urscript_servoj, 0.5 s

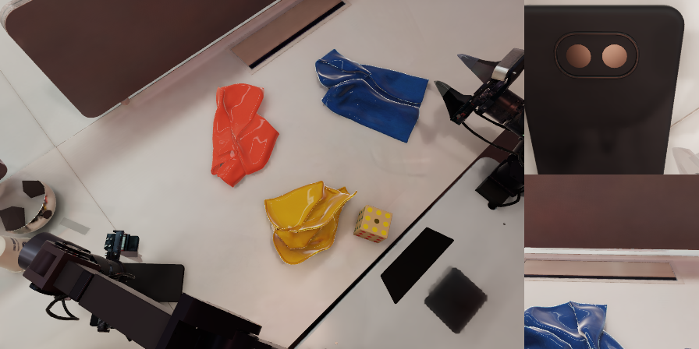R joints 4 2 0 4 2 0, 248 -290 172, 100 4 -1, 4 -100 1, 88. L joints 26 124 102 -67 1 -21, 376 477 45, -3 -2 -100, 73 -69 -1, 88. Camera 168 316 743, 28 -25 -93, -66 -75 0
servoj([0.0706, 0.0359, -0.0032, 0.0719, 0.0434, -0.0047]) # right
rq_move(0) # right
servoj([0.4545, 2.1678, 1.7819, -1.1746, 0.0121, -0.3647]) # left
rq_move(0) # left

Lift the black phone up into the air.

servoj([0.4487, 2.2019, 1.6885, -1.0289, 0.0082, -0.3738]) # left
